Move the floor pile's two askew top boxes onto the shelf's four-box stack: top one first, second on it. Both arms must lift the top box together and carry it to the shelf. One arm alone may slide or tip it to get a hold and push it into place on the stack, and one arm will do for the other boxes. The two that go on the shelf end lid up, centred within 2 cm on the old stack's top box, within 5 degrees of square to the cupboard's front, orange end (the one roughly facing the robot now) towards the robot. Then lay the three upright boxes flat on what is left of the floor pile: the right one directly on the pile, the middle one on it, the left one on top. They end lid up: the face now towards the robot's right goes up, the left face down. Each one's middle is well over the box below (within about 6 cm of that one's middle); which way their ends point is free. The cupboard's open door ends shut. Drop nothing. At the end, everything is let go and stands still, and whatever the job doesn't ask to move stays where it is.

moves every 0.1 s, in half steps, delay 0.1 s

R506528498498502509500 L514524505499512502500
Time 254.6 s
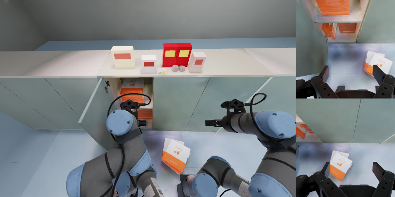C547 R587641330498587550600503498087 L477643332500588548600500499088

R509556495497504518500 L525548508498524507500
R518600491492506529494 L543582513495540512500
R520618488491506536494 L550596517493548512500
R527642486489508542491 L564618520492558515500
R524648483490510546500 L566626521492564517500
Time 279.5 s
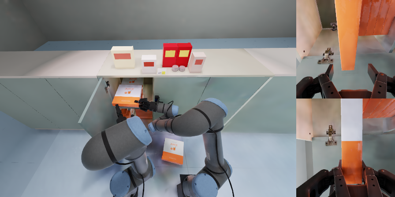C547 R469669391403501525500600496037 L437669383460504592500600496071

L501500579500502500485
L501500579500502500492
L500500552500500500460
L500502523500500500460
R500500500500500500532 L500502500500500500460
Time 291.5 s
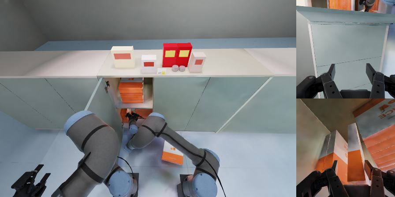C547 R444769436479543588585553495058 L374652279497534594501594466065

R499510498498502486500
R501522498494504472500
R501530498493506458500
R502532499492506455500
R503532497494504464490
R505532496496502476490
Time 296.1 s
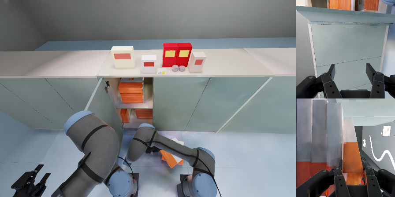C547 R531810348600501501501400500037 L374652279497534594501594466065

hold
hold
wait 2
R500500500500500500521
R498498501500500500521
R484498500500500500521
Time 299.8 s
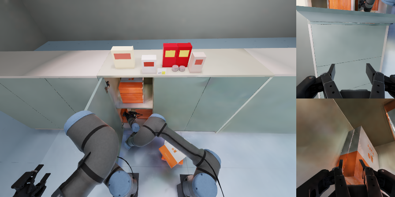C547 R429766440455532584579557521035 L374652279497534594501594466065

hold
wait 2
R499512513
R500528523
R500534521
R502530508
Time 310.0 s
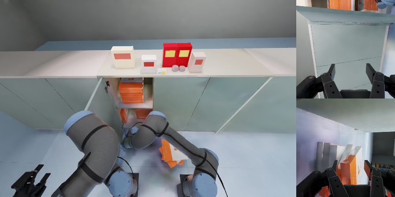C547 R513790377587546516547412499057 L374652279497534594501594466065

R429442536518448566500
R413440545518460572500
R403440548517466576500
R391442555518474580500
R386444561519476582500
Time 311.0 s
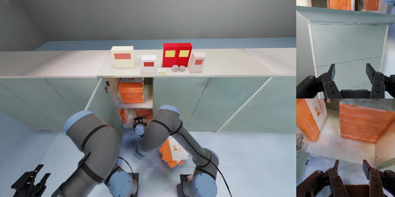C547 R465769405482573566598507519048 L374652279497534594501594466065

R366480595536490571495
R366482595538492568490
R368482594537492567494
R377488594528494555492
R388496597522494542500
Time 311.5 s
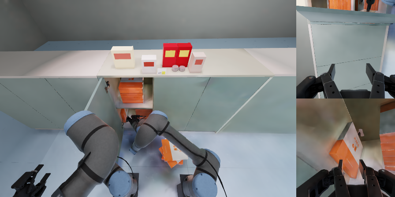C547 R435765427448533579581549533037 L374652279497534594501594466065

R409502590510498522500
R425508581505498509500
R460506544
R483502519
hold
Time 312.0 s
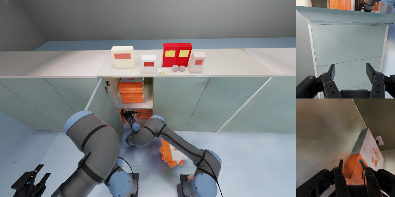C547 R421766442444524579575555536035 L374652279497534594501594466065

R498494501
R498496499
hold
R498496501
R498496501
R498496501
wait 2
R498512509
R498526517
R500534516
R504534507
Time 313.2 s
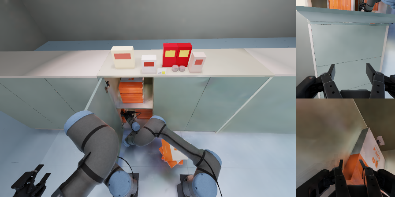C547 R420768444444523579575555537035 L374652279497534594501594466065

R504524501
R506520500
R520512499497504505500
R535510499494508508500
R553512498489514513500
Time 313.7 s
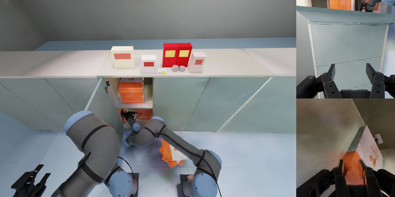C547 R423771443444523580574557535035 L374652279497534594501594466065

R558510499488514516500
R560512498486514516500
R554512500487514514500
R539502500490510509500
R525492501495506505500
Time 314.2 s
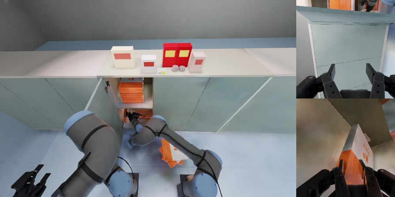C547 R434772443450525583570568522035 L374652279497534594501594466065

R507488502495506497510
R495492504493508491510
R487494504490512486522
R484494502487512485513
R490496503491508490512
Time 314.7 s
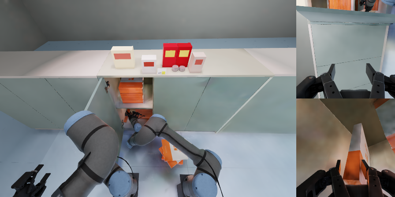C547 R433770444458533585575564513057 L374652279497534594501594466065

R496500501496502495500
hold
R502504501
R504504501
R504504501
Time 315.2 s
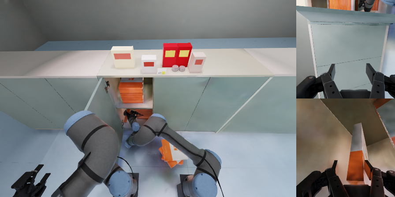C547 R432769444459534584577563512058 L374652279497534594501594466065

R504504499
R502504499
R502504499
hold
hold
hold
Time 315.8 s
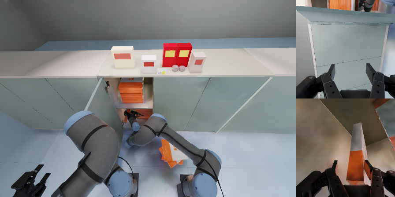C547 R433770444459535584577563511058 L374652279497534594501594466065

R498510501498506486500
R498522501494510471500
R496530499492514457500
R492524500492514455500
R494526500495510466490
R498524499496506478490
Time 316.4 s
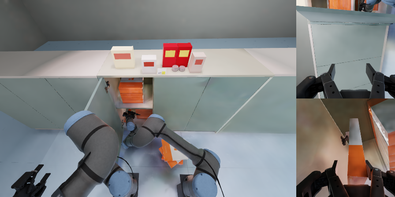C547 R433777444480549585592538500057 L374652279497534594501594466065

R499514498500502492460
R499510496498502494460
R498500499500500500460
R496500499500500500463
R506488478494494493463
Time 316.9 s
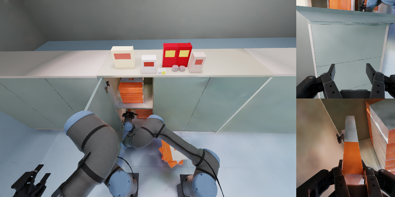C547 R433779444482550585594535499037 L374652279497534594501594466065

R519476455488488487463
R549468428487476477490
R565466422491468475490
R572458409485464475490
R565450405475468476490
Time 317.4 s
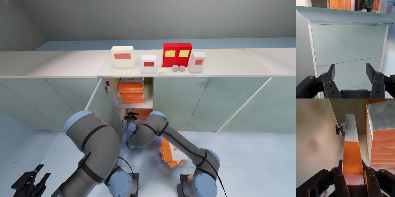C547 R444775429477560576597520514037 L374652279497534594501594466065

R529434401459482478490
R501428404449494481490
R486416404443510482490
R493416400443516481490
R524412398447528475490
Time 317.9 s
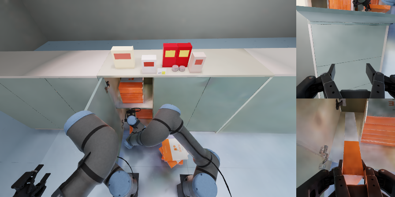C547 R448760406487588545599509512037 L374652279497534594501594466065

R546408398455534471490
R570410400459538466490
R571412404461538465490
R579426410462538461490
R586436412465536458490
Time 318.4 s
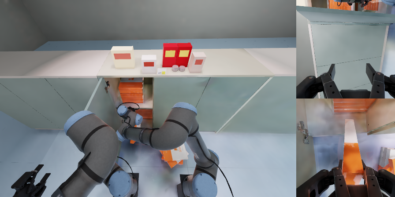C547 R462742384521597511597481484037 L374652279497534594501594466065

R592458421470528450490
R596472428473522447490
R596500442478510442490
R596518449480504437490
R593540462486494435490
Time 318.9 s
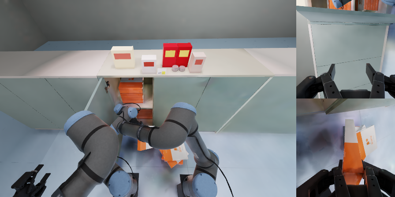C547 R484738368560579487576438479037 L374652279497534594501594466065

R590550467488490435490
R591566471491486436490
R596572471490484434490
R599586468491482438490
R601594466490482441490
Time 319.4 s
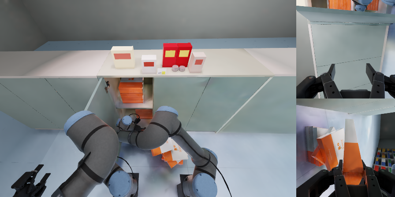C547 R506753361592538490537407491037 L374652279497534594501594466065

R590602467492482450490
R578604468495482458490
R560608471496482470490
R548608472497484476490
R539598477497486482490
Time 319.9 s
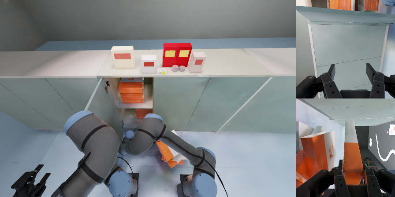C547 R523777354600508502508400499037 L374652279497534594501594466065

R535590478498488484490
R521570486497492490490
R510556493500496494490
R501528498
R500512500
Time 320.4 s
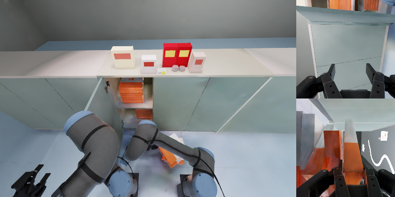C547 R527793351600500508500400500037 L374652279497534594501594466065

hold
hold
hold
R500500500500500500521
R498500501500500500521
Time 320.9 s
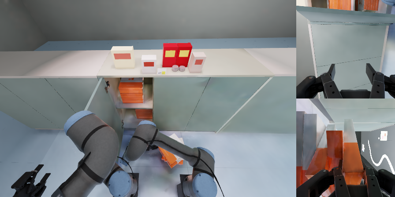C547 R527793351600500508500400500037 L374652279497534594501594466065

R483500498500500500521
R470500498500500500514
R443500495
R428500493
R426494494499500504500
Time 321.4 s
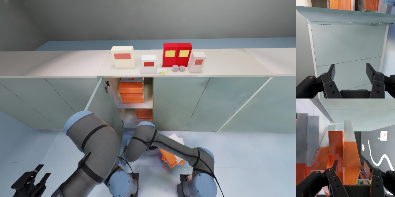C547 R518793351600500508500400500057 L374652279497534594501594466065

R439486496500500506500
R474466503498500517500
R496448509499500525500
R531422514499498540500
R545408519498498546500
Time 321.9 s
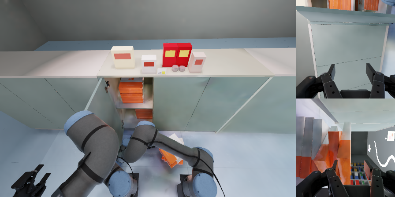C547 R513785351599514508514401500057 L374652279497534594501594466065

R569392516497496557500 L509502526488504493500
R585390514496494559500 L521502552475506486500
R603394505496488561508 L538504591458512474500
R610404501496486559508 L547504609450514468500
R620414490497484557513 L555506630438518463500
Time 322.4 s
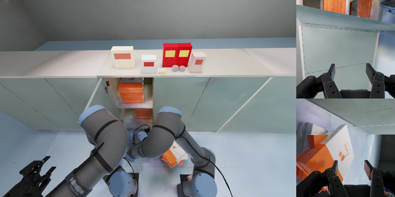C547 R533762353581557513556418505065 L379653292509553584510584446065

R625420486497482555506 L556504636433518460500
R628424483498480552512 L559504639429518460500
R628426483496480553507 L559502639428518458500
R624430482497482551512 L555502632433518460500
R619432482497482551506 L551502625438516463500
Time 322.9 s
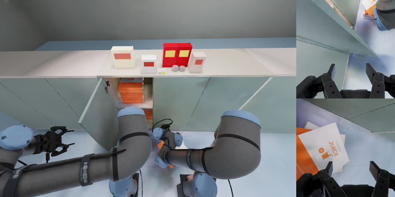C547 R562744350548585520584448518078 L392654323541581543520538410065

R602442484499486542509 L549502596453512474500
R586448489497488536500 L550500575465510479500
R548472493499494519500 L551500536482504488500
R522488496500496508500 L552500515492500494500
L535500499
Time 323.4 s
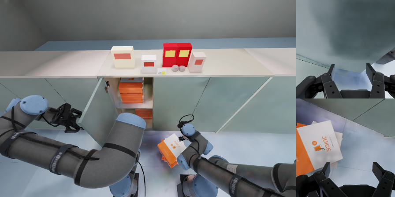C547 R578735347526594522592469525087 L404654338555581519518511402065

L515500502
hold
hold
R498500501 L516500500
R499500502 L531500500500496500500
L558500499498488499500
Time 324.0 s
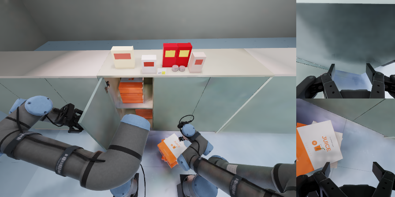C547 R578735348526594523592469525087 L408654338555581520519511402065

L572498499498482499500
L595498505497478497500
L609498511497474497500
L629500524496468493500
L638500534496466493500
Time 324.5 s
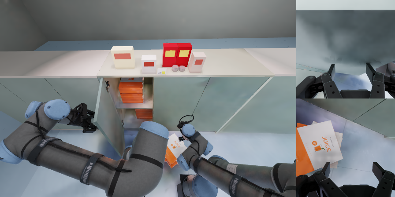C547 R578735348526594523592469525087 L429654340553580528537508407065

L640500548496464493500
L638500557496464495500
L632500571498462492500
L630500578498462492500
L619500594498462492500
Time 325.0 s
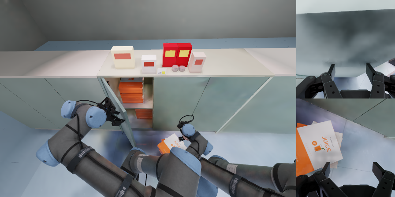C547 R578735348526594523592469525087 L460654354547578541562503422065

L615498599498462492500
L601498609497462490500
L591500610497462490500
L572502609498466492500
L562502603498468492500
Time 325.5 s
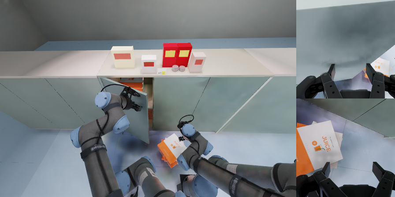C547 R578735348526594523592469525087 L482653378538577552582498443065

L545502595498472492500
L537500589498474494500
L525500576499478496500
L521498569501482496500
L514498558501484496500
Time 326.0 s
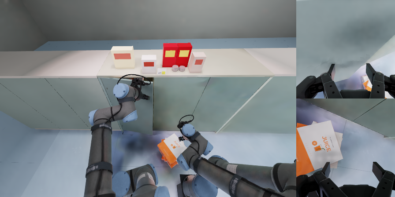C547 R578735348526594523592469525087 L490654397531576558592493461065

L511500553501486498500
L507500531499492498500
L502500514
hold
hold
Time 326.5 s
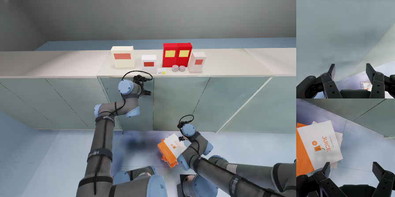C547 R578735348526594523592469525087 L491654404529575560594491466065

hold
hold
L501500502
hold
L501500504
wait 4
L497494480500500500506
L494490462500500500506
L488484435500500500515
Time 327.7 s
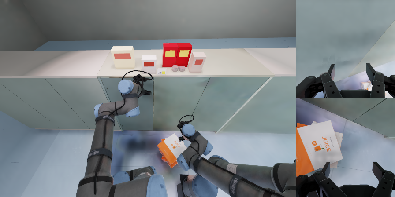C547 R578735348526594523592469525087 L491653401529575560594491466071

L488480427500500500509
L487480425500500500516
L489482430500500500508
L495490458500500500507
L497496480
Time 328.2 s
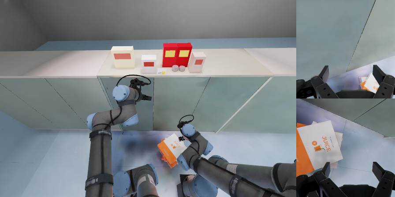C547 R578735348526594523592469525087 L488648386528575560594492466088

hold
hold
hold
hold
hold
